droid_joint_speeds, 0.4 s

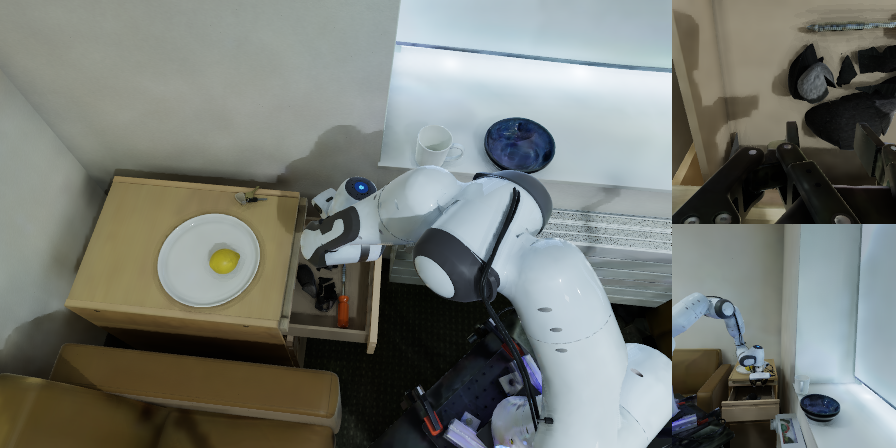R joints -1 49 4 -111 31 168 -75, 623 32 156, 16 17 -97, -71 71 0, 43. Camera 205 331 1321, 35 -28 -89, -64 -77 -1

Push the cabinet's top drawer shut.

[0.09, -0.12, -0.15, -0.14, -0.02, -0.08, 0.02, 0.41]
